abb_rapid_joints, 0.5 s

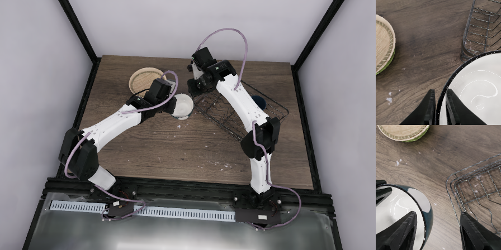R joints 34 117 123 -70 -6 8, 394 -22 225, 32 33 -89, 48 -87 -15, 42. L joints -34 89 69 -27 -7 -13, 370 80 176, 63 -27 -72, -34 -94 6, 10. Camera -162 -30 990, 46 3 -89, 6 -100 -1
T_ROB_R: MoveAbsJ [33.8,116.7,123.1,-69.6,-6.0,8.3], vmax, fine, tool0;
T_ROB_R: g_MoveTo 42.0;
T_ROB_L: MoveAbsJ [-33.9,89.1,69.2,-26.6,-7.0,-12.7], vmax, fine, tool0;
T_ROB_L: g_MoveTo 9.6;

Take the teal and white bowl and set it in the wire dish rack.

T_ROB_R: MoveAbsJ [34.4,117.5,124.4,-72.2,-6.6,7.8], vmax, fine, tool0;
T_ROB_R: g_MoveTo 42.7;
T_ROB_L: g_MoveTo 0.0;
